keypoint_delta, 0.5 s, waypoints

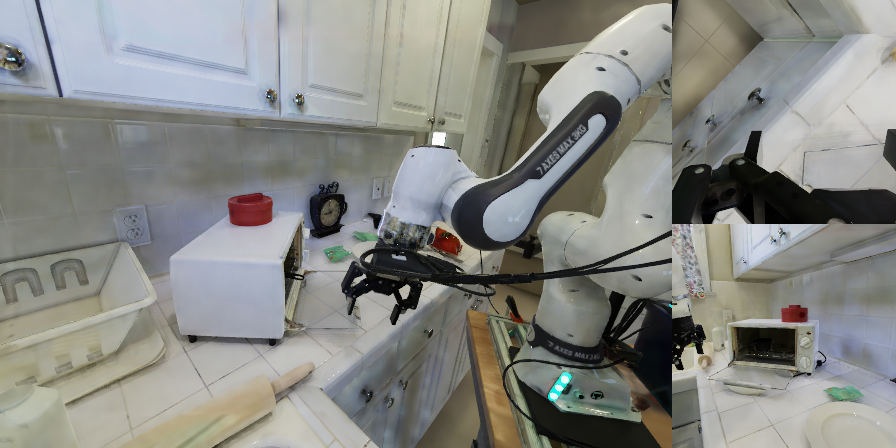R 85 348 455, -23 97 -5, -97 -23 -3, 88. Camera 447, 1 32 95, 100 -5 0

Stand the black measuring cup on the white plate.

R481452541417484418473470549
